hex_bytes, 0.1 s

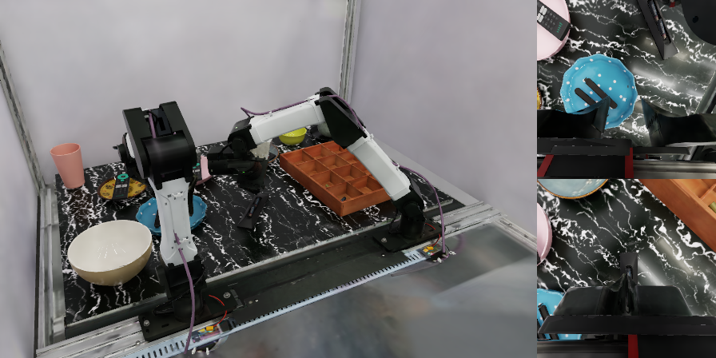R -38 644 1037, 17 68 71, 96 4 -27, 2. L -230 623 923, 49 70 52, 74 -2 -68, 62. Camera 705, 0 51 86, 100 0 0

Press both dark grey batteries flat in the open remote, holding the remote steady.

8028038157EB7327F0F9480080080080080080042C
